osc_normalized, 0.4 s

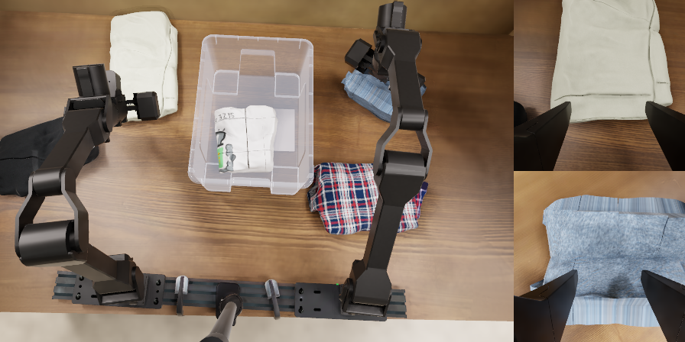R 539 -322 93, 30 -24 -92, -58 -81 2, 56. L 424 307 106, 61 5 -79, 13 -99 4, 64. Camera -13 -19 930, 32 0 -95, 5 -100 1

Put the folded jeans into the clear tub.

[0.052, -0.002, 0.012, -0.019, -0.017, 0.002, -0.30, 0.000, 0.000, 0.000, 0.000, 0.000, 0.000, -0.48]
